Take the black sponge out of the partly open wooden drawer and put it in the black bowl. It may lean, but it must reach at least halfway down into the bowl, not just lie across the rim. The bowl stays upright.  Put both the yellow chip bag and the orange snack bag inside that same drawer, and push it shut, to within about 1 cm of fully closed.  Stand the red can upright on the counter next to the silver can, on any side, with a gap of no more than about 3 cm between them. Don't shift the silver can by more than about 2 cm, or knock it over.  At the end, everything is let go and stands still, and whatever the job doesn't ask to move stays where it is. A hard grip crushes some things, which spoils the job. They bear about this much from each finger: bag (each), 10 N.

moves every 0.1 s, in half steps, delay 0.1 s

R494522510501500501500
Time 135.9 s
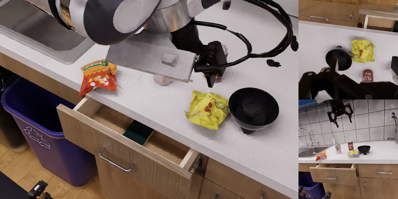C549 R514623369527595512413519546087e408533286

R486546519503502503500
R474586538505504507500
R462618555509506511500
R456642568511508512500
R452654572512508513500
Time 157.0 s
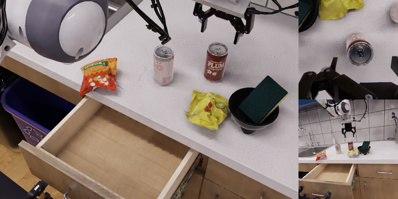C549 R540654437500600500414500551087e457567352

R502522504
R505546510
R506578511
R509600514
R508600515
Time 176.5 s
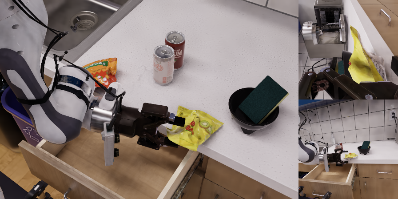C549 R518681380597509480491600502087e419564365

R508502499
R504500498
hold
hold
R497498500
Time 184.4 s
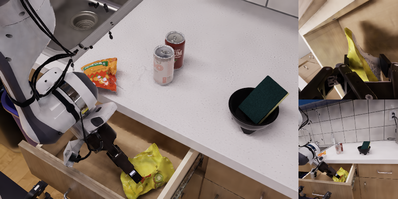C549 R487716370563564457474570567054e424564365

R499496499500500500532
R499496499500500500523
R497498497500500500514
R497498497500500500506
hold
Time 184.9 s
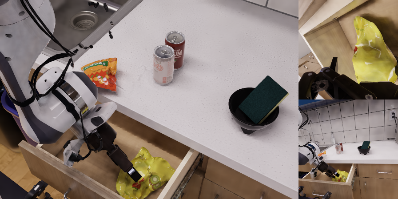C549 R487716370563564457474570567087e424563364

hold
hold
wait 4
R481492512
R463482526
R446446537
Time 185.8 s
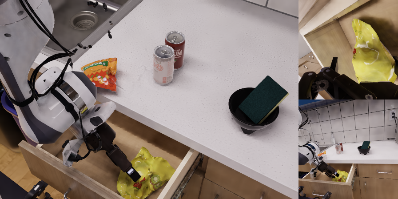C549 R486716371564565458474570567087e423562363

R433410539
R440364532496502502500
R448328523495500503500
R453324544496486520500
R453330565498472536500
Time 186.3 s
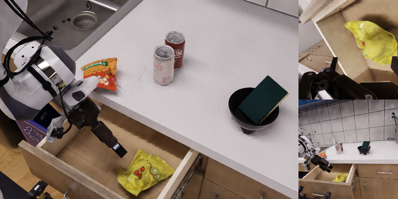C549 R478699380566564460473569567087e419552353

R452360596499456552500
R453386613498444562500
R452410626500438569500
R457426636501434571500
R461432644503432569500
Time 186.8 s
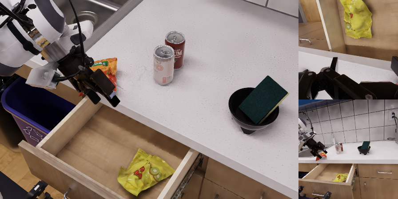C549 R469675401551584480434553554087e420538331

R474454611502450549500
R476458612503450548500
R480476583501464535500
R474470602503456542500
R472462622503450548500
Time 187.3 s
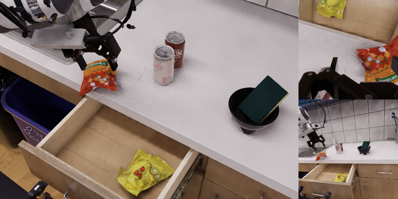C549 R464664419526596495408526529087e421536327

R473464623503450548500
R480470616500456543500
R485490583498470530500
R489506557496482520500
R489516536494492513500
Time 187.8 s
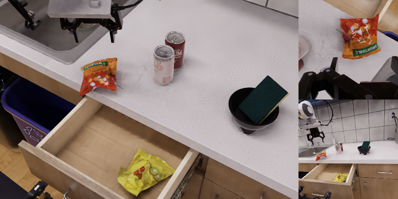C549 R460655435505600502400505505087e423538331

R492516525494496510500
R493514520495496509500
R494510519498498509500
R495508517499498507500
R499506513
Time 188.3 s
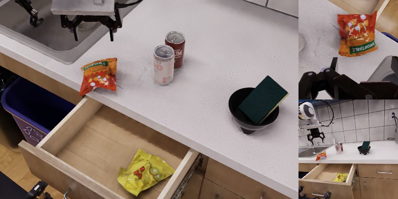C549 R459657437501600500400501502087e424540335

R499502507
hold
hold
hold
R498498496
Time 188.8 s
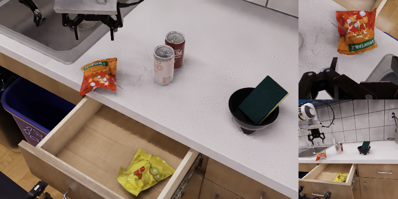C549 R459658439500600500400500502087e424541337

R498498496
R498498496
R498498496
R498498496
R498498496
R498498496
R501516517500508500473
R501532538500516500473
R503568569500528500476
R504602597499536499486
R506634593500530497495
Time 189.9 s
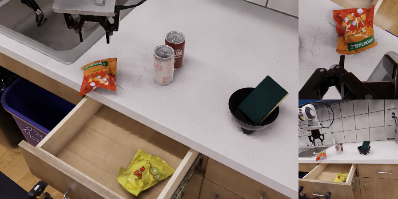C549 R459661441499600500400499509063e425543340

R508656579500522497500
R508648555501514499500
R508628539503508497500
R507586517503506497500
R502552494504504498500
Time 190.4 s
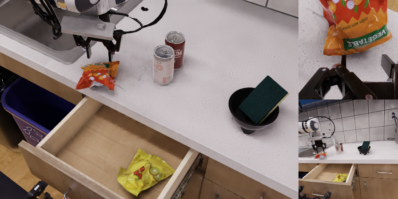C549 R459684449499600498402499519061e428554355

R498524472504504498500
R494510452504504498500
R496504456
R497496468
R497494482
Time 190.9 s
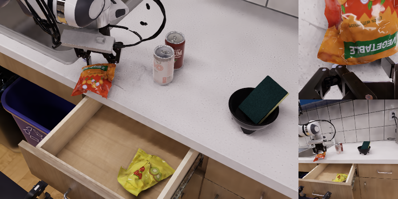C549 R459690444499600498402499520061e428555356

R499494492
R500498494
R501500496
R501500496
hold
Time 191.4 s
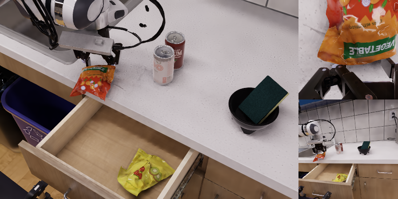C549 R458689443499600499402499520061e428553354

hold
hold
hold
hold
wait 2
R502474504500500500527
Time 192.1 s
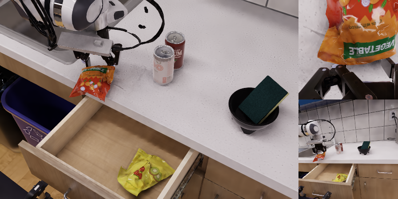C549 R458689443499600500402500521061e428552353

R502446507500500500527
R495404503498498487524
R487374494494498476515
R469378475489494455506
R452396458488494438500
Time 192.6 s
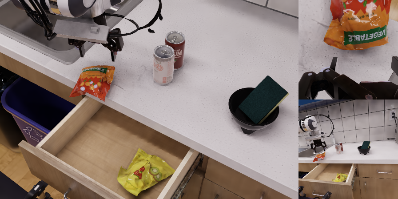C549 R458677444506600501402506521087e425549349

R440430441487492424500
R436456433487492419500
R441478431486492413500
R449490436489494410500
R456504445489492407500
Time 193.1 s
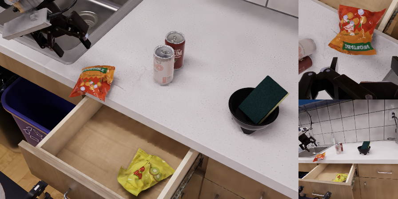C549 R446666435551586495415551513087e412543341

R459516453490492406500
R464528465490492411500
R466536478492492418500
R475536492493492427500
R482534503496492432500
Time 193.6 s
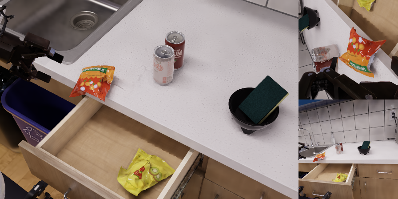C549 R436670421587549493451587505087e397549347

R501540511496492438500
R516548515496492441500
R545552521497494449500
R568552526497494458500
R581536529500496470500
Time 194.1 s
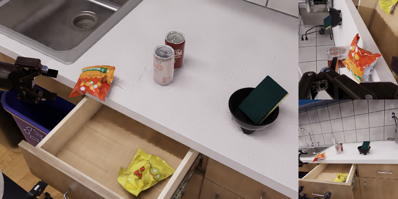C549 R438679417598520495480598500087e385563358

R585518530502496480500
R580508528502498489500
R574504528502498494500
R550506525
R528506522
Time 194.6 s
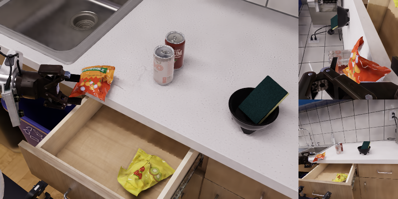C549 R453682418599510494490600500087e385571364

R510508519500494497500
R501506520500492497500
R500506521500492497500
R500506518500494497500
R500506516
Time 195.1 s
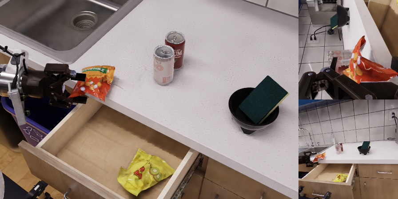C549 R455682419599510495490600500087e386571364

R499506513
R498504511
R498502509
R498500506
hold
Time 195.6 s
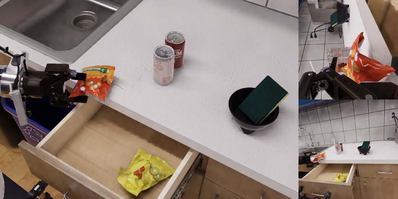C549 R455683420600509496491600500087e386572365

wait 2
R500498497
R500498497
R500498497
R500498497
R501498496
R500498497
R500498497499500499460
R500498497499500499460
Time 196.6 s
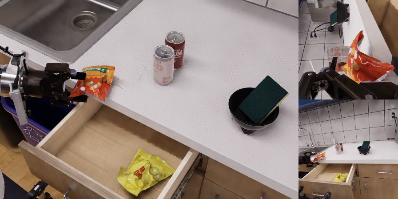C549 R455683421600509496491600500086e386572365

R500498497499500499460
R500498497499500499465
R500498497500500500474
R500498497500500500483
R500498497500500500492
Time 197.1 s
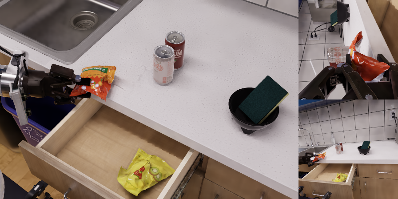C549 R455683421600509496491600500044e386572365

hold
hold
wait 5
R500476497
R500454494
R494446468499500507500
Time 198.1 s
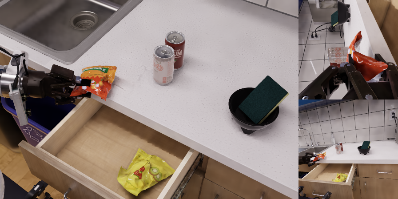C549 R455683420600508496492600500040e386571365

R490444445497500513500
R505458410491500532500
R516476386487500550500
R535496370483500570500
R548504364481502582500
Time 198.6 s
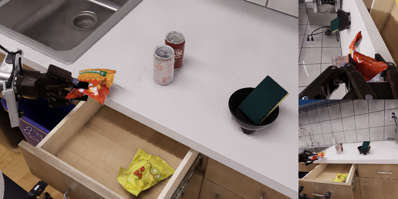C549 R456677409598518495481598496040e391559356

R548502382483500576500
R541500403487500566500
R519496439494498546500
R501496469499496528500
R491498492502494515500
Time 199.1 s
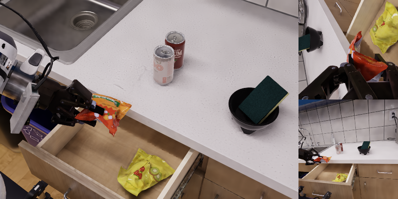C549 R464678390585551488447584488040e408542339

R492502503502494510500
R495502506502494507500
R496502510502496507500
R499498507502496504500
R502498504
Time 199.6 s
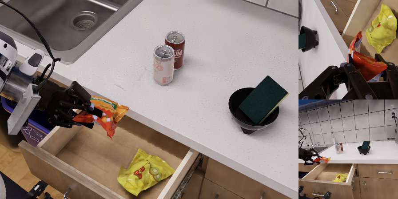C549 R463678390583555490444582487040e410540335

R504498501
R504498498
hold
hold
hold
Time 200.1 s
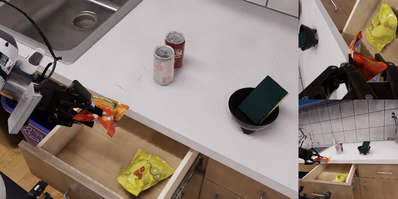C549 R463678390582556491443581487040e410539334

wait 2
R503524500498500509500
R505548497495502517500
R512588492490502529500
R519622488487502539500
R523644486484504542500
